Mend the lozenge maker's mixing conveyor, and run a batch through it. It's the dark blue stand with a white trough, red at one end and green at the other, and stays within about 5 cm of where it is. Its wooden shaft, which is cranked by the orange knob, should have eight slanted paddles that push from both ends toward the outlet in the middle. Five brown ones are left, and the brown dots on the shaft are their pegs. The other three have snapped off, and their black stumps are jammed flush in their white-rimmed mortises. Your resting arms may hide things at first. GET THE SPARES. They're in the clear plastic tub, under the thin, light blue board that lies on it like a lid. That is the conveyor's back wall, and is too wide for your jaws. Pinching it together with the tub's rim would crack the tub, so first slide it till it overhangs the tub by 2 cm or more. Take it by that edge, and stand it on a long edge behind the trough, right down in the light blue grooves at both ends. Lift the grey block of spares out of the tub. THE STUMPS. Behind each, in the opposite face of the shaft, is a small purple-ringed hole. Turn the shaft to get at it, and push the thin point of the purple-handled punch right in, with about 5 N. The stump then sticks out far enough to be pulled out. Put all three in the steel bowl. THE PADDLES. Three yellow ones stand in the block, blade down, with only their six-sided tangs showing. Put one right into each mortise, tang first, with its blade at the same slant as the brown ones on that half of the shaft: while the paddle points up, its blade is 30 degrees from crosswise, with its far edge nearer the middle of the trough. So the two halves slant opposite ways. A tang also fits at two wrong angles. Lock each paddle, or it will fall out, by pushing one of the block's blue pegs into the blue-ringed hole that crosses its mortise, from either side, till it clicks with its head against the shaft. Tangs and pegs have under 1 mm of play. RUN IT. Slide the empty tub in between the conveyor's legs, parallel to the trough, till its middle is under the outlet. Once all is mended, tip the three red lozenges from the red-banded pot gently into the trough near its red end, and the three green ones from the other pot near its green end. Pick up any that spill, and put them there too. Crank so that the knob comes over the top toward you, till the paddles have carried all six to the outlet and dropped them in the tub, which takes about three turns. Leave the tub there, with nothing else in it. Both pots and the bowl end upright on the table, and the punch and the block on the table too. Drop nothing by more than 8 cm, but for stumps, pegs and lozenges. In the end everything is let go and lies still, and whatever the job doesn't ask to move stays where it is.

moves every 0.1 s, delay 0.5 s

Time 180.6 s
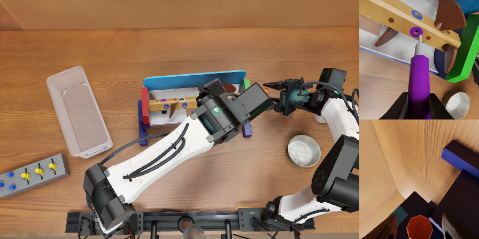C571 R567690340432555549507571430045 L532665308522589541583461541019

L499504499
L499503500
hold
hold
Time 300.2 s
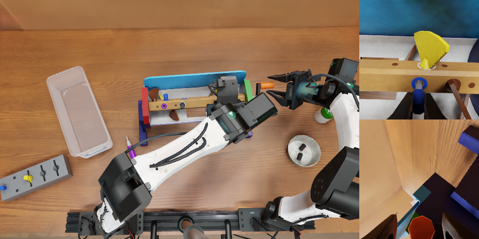C571 R567677340432554549506571430045 L528676321496577563600498509011

L499509508501498503490
L499507507501498503490
L500504505
L500502502
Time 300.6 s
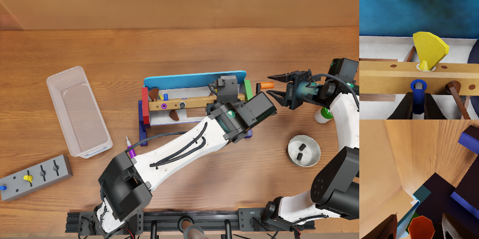C571 R567677340432554549506571430045 L528677322496577563600498509011

hold
hold
L500501502500500500516
L500501502500499500516
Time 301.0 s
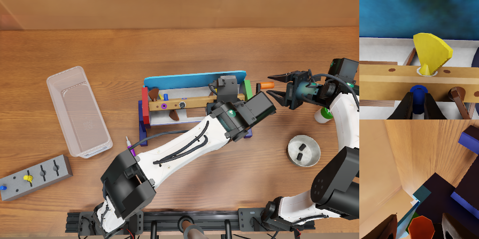C571 R567677340432554549506571430045 L528679323494577564600499510011

L500501502500500500513
L502495500
L502495500
L502495500
L502495500
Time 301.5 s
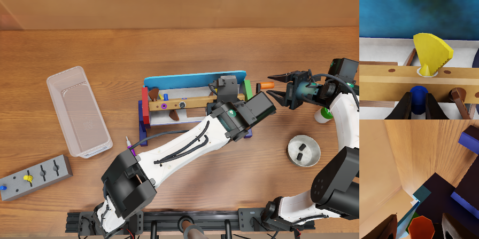C571 R567677340432554549506571430045 L528679324493577564600500510019

L502495500
R515484493502500498500 L508472489502501495500
R531467487504501497500 L513449479504502493500
R512466480506498491500 L509440476505501490500
R484473475508493486500 L501441476505500489500
R450477472508490479500 L466457484499497492500
R436482472507491473500 L438466493496495493500
R432480476508494471500 L421471495493495493500
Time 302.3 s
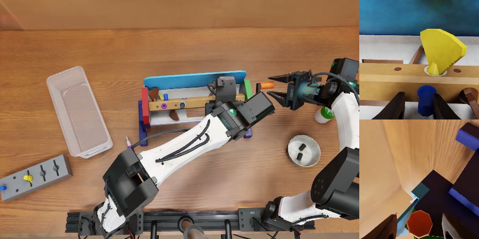C571 R569675338432555548506569428045 L526679323490578562599504510026

R438479481509499470500 L417477494490497495500
R442492484507503469500 L426480491489500495500
R445500487507505468500 L431482489489502494500
R447514490507506466494 L435485487490503494500
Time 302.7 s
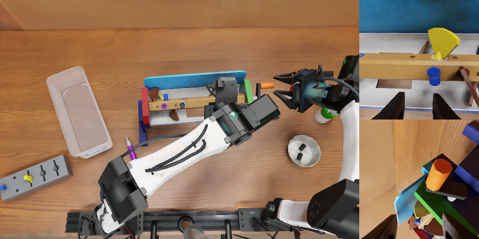C571 R559660330439561551529577443045 L519668317490579560599503513026

R449524492508507465494 L437488485492504495500
R448532493509508463493 L440492481493504495500
R448534493511508462500 L441495479494505495500
R460528503513508470500 L442498476497505496500
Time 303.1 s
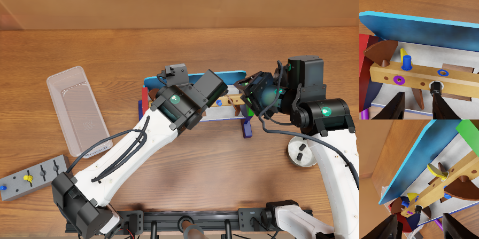C571 R531652320450570551558570460045 L488663319484585550597504524026

R473523513514508478500 L443501475499505496500
R495528522510509485500 L444505473501506497500
R505533524506507490500 L445507472502506497500
R511529516503506492500 L446512469503507498500
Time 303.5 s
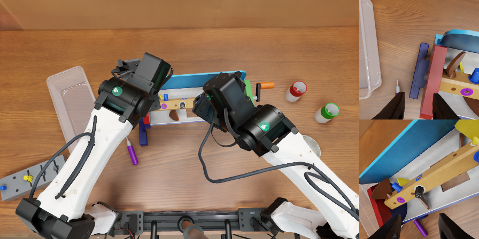C571 R506660311473580554583548471036 L463661317483590541595505529026

R513528507500504491500 L447515468505508499500
R511523504499503492500 L448520465507509499500
R510520504499503492500 L450523464508510500500
R510520504499503492500 L453527465508511499500
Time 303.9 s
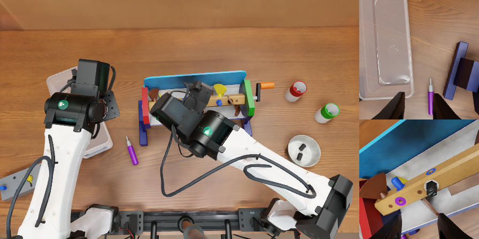C571 R497665315485575564588540474036 L437664309481591536593506535026

R509519504499503493500 L456530468507513499500
R508517503499503494500 L457529471509514500500
R505510502499502496500 L456528474511514501500
R503504501 L450520476512513504500
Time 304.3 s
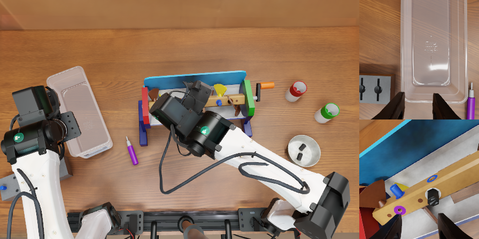C571 R498668316486575564588539473036 L415671298477590537591506542026

L444511479513513507500
L462519485512512504500
L478526492511512502500
L493527504510511503500
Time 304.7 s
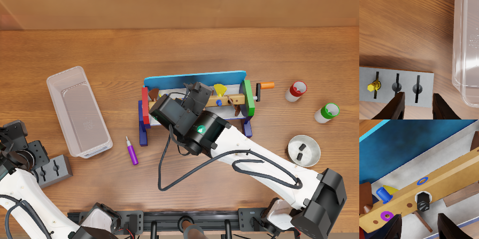C571 R500672317492576564590534471036 L393682282477589539589504546026

L504532509509509502500
L509519512507507501500
L509505510507505500500
L505494510507504502500
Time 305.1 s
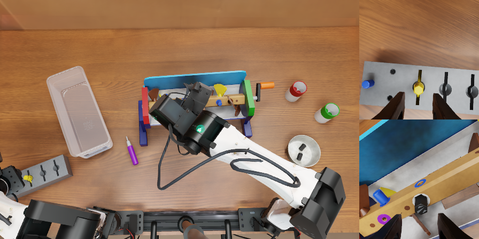C571 R500672317493576564590533471036 L373695269477587545590501544026

L505493510507504502500
L505493510506504502500
L505493510506504502500
L504493509505503502500
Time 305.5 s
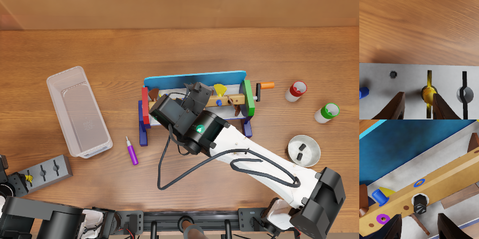C571 R500672317493576564590532471036 L373704269479586547592500540026

L503493507504502502500
L501493505503502502500
L500495503
L500497502
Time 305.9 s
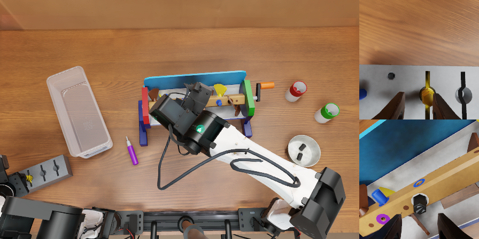C571 R500672317493576564590533470036 L373704270480585549592499539026

hold
hold
hold
hold
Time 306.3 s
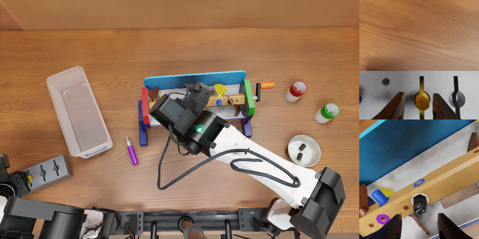C571 R500672317493576564590533470036 L374703271480583553593499537026

hold
R499504503500500500494 L501506498500498501500
R499508507500500500494 L503511497500496502500
R499508507 L505512497500496500500
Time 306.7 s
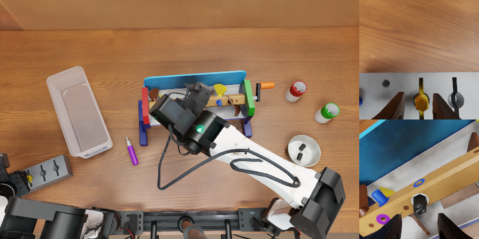C571 R500672317493576564590533470036 L374703271480582553593499537026

R499507505 L505512497499496498500
R498505504 L502512497499497497500
R498504504500499500500 L502513497498497497500
R498505503 L502514497498497497500
R498505503 L503517496498497496500
R497504503 L503519496498497495500
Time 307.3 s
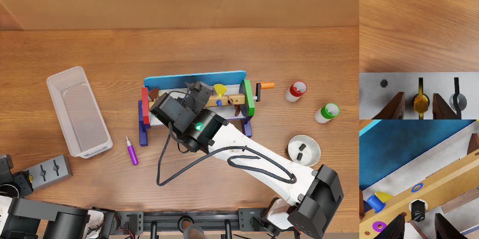C571 R501674319495577564589532469031 L375705271476581554593502538026

R498504503 L504519496498497494500
R498503502 L504516496498498494500
R498502501 L503512496498498495500
R497501501 L503511497498498496500
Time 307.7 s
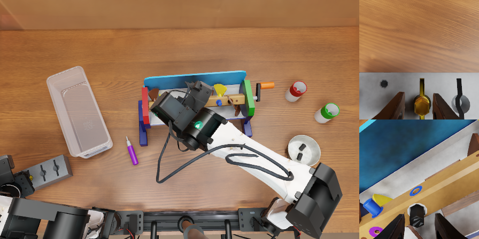C571 R501676320495577564589532468031 L374706271475580554592503538026

R497501501 L503510497498498496500
R498501500 L503510497498498496500
L502508497498498497500
L501506498499498498500
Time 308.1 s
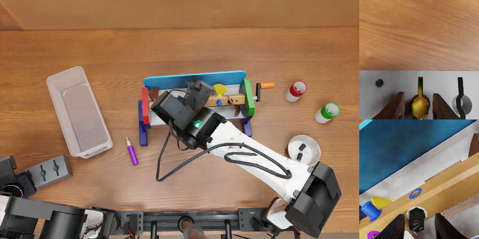C571 R501677321495577564589533467031 L375708271476581554592502539026

L500503499
hold
hold
hold
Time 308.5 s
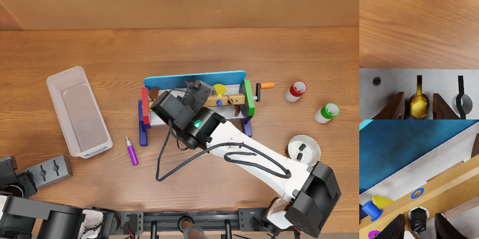C571 R501677321494577564589532469031 L375710271477582553592500539026

R500500500501501501478 L500500500500500500474
R500500500501501501478 L500500500500501500474
R500499500500501500491 L500500500500501500488
L500500500500501500488
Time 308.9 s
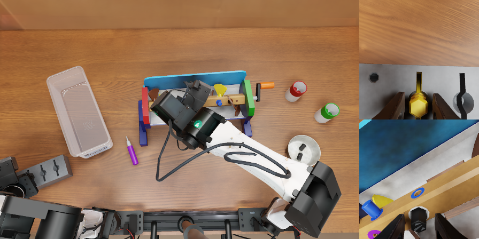C571 R501677321494577564590532469031 L375711270478582552591499541026

L500500501500501500488
hold
R500499500500501500504
hold
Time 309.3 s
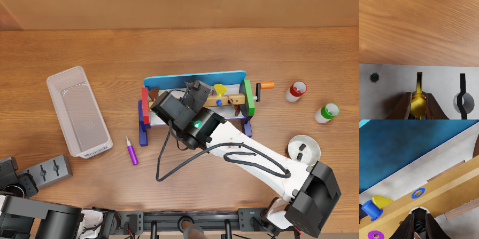C571 R500677321494577564589533470013 L375711270477582552591499541013

R495484498503499503500 L493480501500500503490
R491469496505498506500 L486459503501500507490
R492468496505499506500 L485450503501500508490
R493468495505499506500 L485446503502500510490
R493470497505499506500 L486458502502500509490
R494470496506499506500 L493469501501500505490
R494470495506499506500 L500476501501500502490
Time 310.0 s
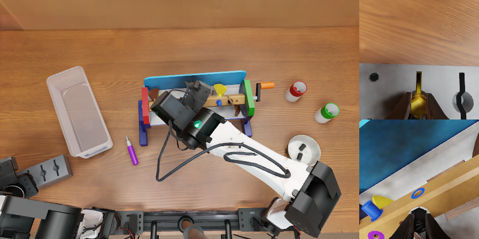C571 R500677321494577564589533469013 L376710270479583552591498541013

R497477496505500505500 L499478501501500503490
R499482498504500504500 L493478502502500506490
R501487499503500503500 L490478502502500507490
R502490499503500502500 L490478503502500507490
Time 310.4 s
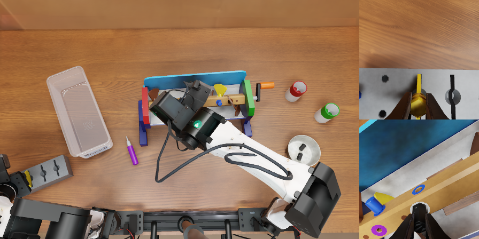C571 R500675320494577563589532469013 L376701270480584551591497540013

R503492500502500501500 L490478503502500507490
R504495500 L490479503502500507490
R505498500501501500500 L492483502502500506490
R505499499 L497491502501500503490
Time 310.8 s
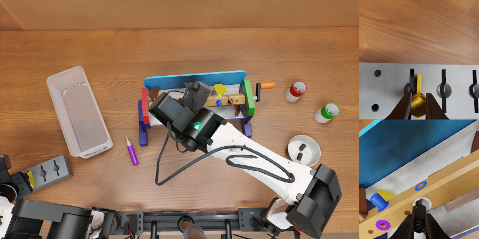C571 R500674319494577564589533469013 L378701270483585551591494540013

R504498499 L499497502
R504498499 L500498501
R503498499
R503498499
R503498499
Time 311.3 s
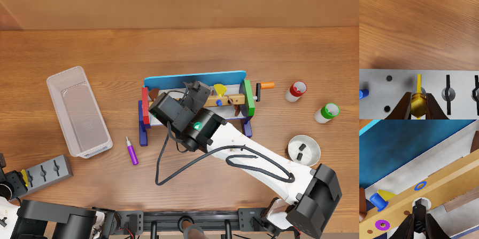C571 R500674319494577563589533469013 L375696270478583551591499540013

R503496500
R502494500
R501494500
R500494500
R500496501
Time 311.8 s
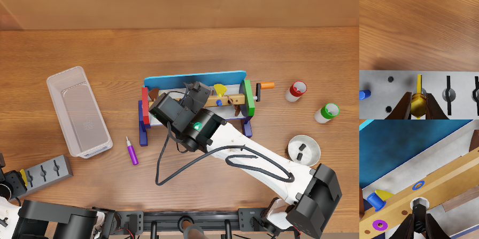C571 R500675318495578563589532469013 L375696270478583552592500540013

hold
hold
hold
R496478490502499503500
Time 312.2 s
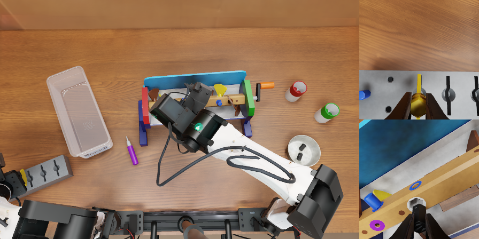C571 R501674318494577564589532469013 L375696270478583552592500540013

R494456480504498505500
R509463477502501503500
R521478479501504502500
R546502485498509498500
R562520488495513495500
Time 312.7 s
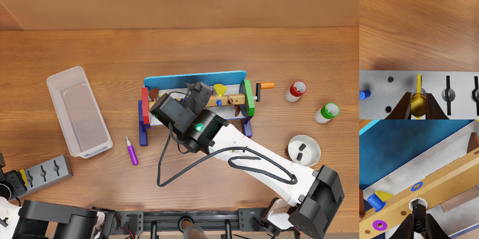C571 R501674318495577564589532469013 L375696270478583552592499540013

R571526490494514494500
R572524491495515494500
R571523490495514494500
R571523489495513494500
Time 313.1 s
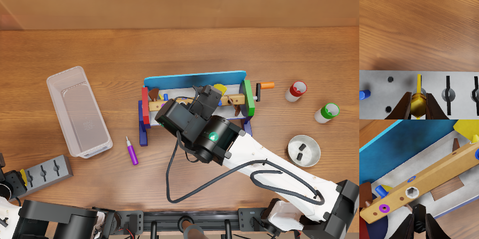C571 R508665310495576565588534467013 L375696270478583552592499540013

R571524489494513494500
R569524489494511493500
R567524489493510493500
R566525488492508493500
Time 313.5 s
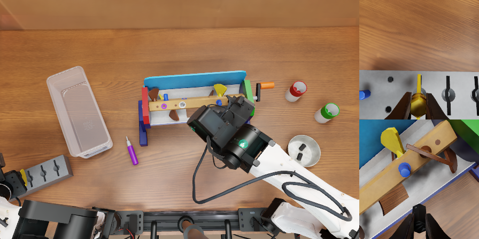C571 R530672308508579561584528453013 L375696270478583552592499540013

R566525487491507494500
R565525487490506494500
R564525487490505494500
R563526487489504494500
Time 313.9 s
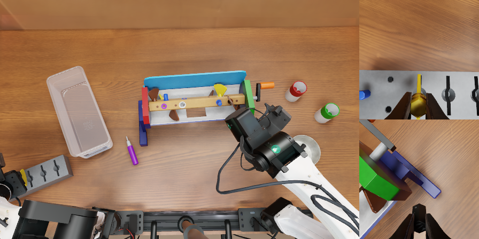C571 R559680304527579555572521434013 L375696270478583552591499540013

R559530487487502495500
R554535488485501496500
R532548493486497499500
R513557496489494501500
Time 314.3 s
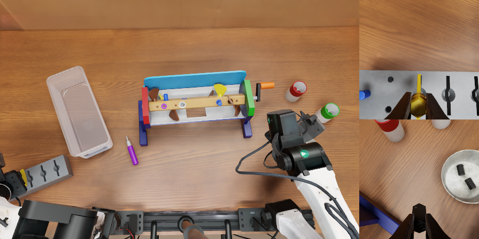C571 R582685301539579547561516422013 L375696270478583552591499540014

R498544496491493503500
R495526495492495504500
R496511500496496503500
R497508501497497503500
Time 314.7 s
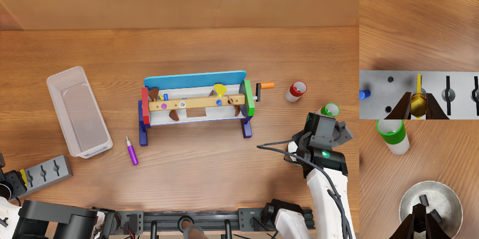C571 R606694298552578535550505413013 L375696270478583552591499540014

R496508501497497503500
R496508500497497504500
R497506500498498503500
R498504500
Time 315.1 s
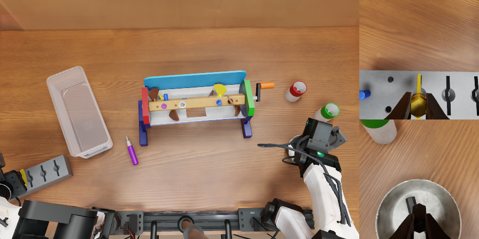C571 R607703296551580532553501415013 L375696270478583552591499540014

R498502500
hold
hold
hold
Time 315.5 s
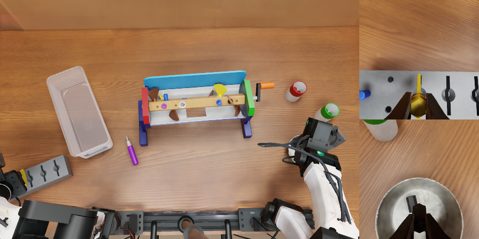C571 R606705296549581532554501416013 L375696270478583552591499540014

R497514499500499500500 L524492511502501492490
R493528499 L548483523505503484490
R493525497498499500528 L561474530507503481490
R494513496498499501528 L560471531509502481490
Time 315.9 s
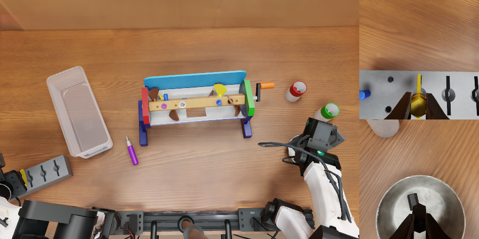C571 R606705297548582532555501416013 L375696270478583552591499540014

R500500500501501499515 L561472530509500479490
R502498500 L563473530509499477490
R499468508506498498500 L565472529508499475490
R496438516511495497500 L566472528507499474490
R481431526517480496500 L566472525504499473490
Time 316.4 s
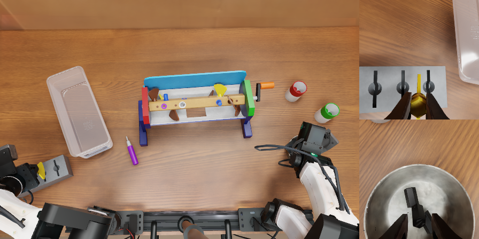C571 R605713295547583531556499417040 L395689277497583555591480535014

R464441531521467495500 L568472522501498472490
R451457525517457495500 L568471519497498471490
R447464524515454495500 L568472517493499470490
R447468523515453494500 L568473513489499470490
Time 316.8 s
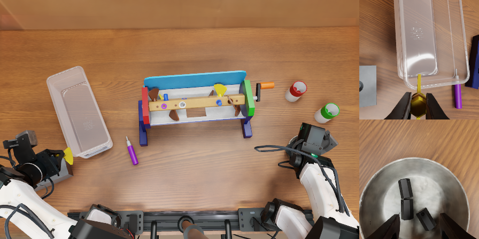C571 R604708293546584530556498417040 L417680287518577561585457530014

R445468523516452493500 L568474511486500470490
R446468517516454492500 L567475509482500471490
R447468513517455491500 L566477509477501471490
R446467506520455489500 L567479506473502472490
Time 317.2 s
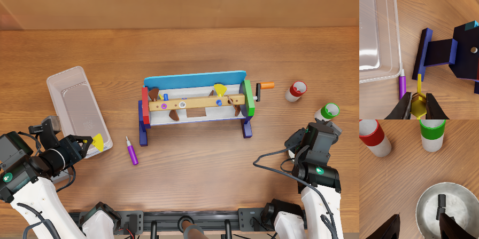C571 R595691302537571560578512438040 L437671293537570561575439525014

R445467501521455488500 L568479505471503473490
R444467493523455486500 L570477502470504474490
R445467488525456485500 L571475501469505474490
R445467480528457484500 L569473499469506474490
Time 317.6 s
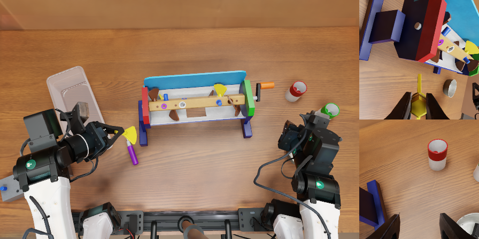C571 R580679309507554584598512484040 L464660296562562547557422528014

R445467475529457484500 L566470497469506475490
R445468467530458483495 L542481496475503483490
R444468461532458483495 L520494496480500491490
R446462457535459482495 L506503500487498497490
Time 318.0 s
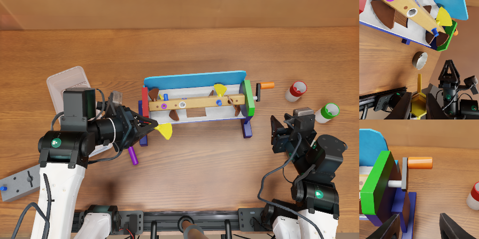C571 R565668310475534591596497528040 L488652298581552526539418541014

R449456454537461482500 L504505502493499499490
R450461455534462483500 L503506502496500500490
R453464456532463484500 L503506503
R456475468525470487500 L502507503
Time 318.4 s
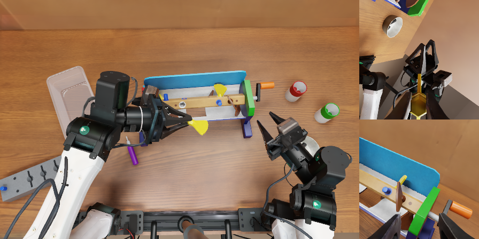C571 R553657304448514584579471554037 L504643297592538513526419553014

R459486479519477491500 L502506502
R464493496512487495500 L501504501
R469493510508497497500 L500503500
R483494514504503499500 L500503500
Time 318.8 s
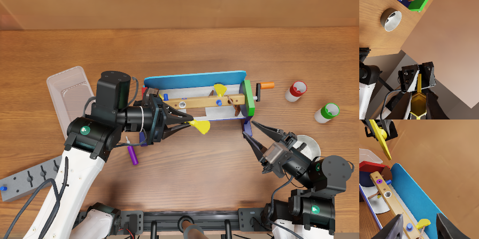C571 R538647293421500561548438562034 L504643297592537512523423559014

R494490511504506500500 L500503500
R500486506505506501500 L500503500
R500486502505503501500 L500503500
R500486500504502501500 L500503500
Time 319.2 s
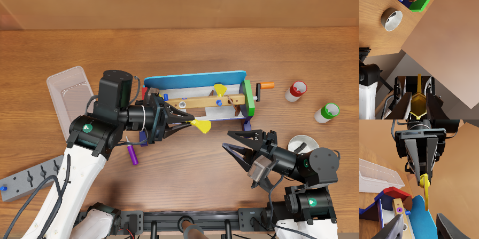C571 R524644286407499536524425561034 L505644297592537511524423560014

R500486499504501501500 L500503500
R499487498503501501500 L499503500
R499492499 L499503500
R500496499 L499503500
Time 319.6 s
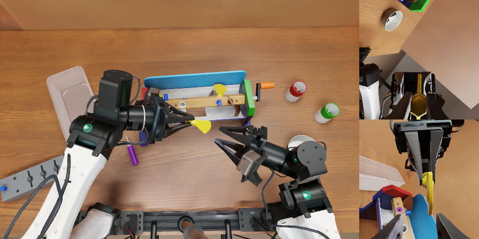C571 R521646289408501539525425561034 L505644297592537511524424560014

L499502500
hold
hold
hold
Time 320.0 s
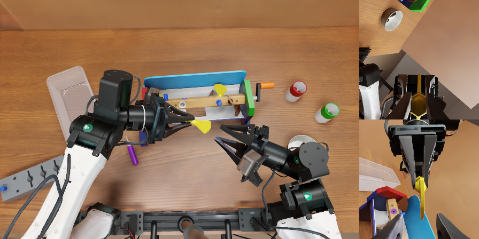C571 R521643289408499540526423558034 L505644297592537511524424560014

R493501503500498500500
R488501505500497500500
R485502507499497500500
R490502507
